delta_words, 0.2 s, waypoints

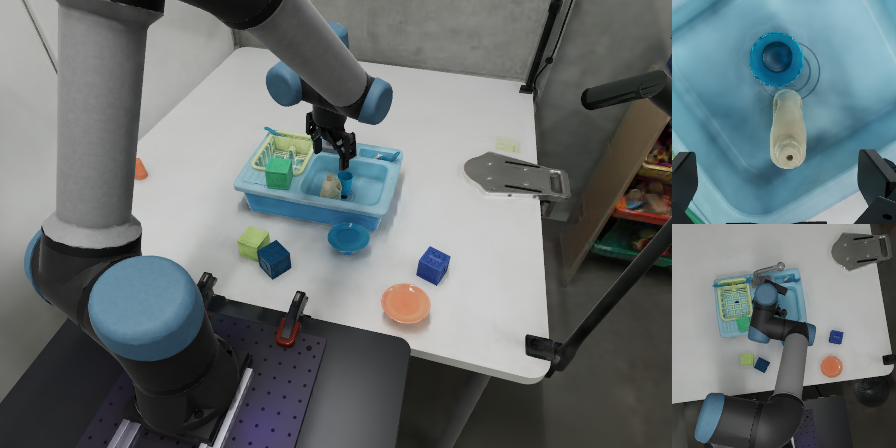R -14 623 839, 0 100 0, 68 0 -74, 84. Camera 792, 0 71 71, 100 0 0

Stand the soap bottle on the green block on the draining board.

R right 1 down 13 near 6 tipaway 0 close 34
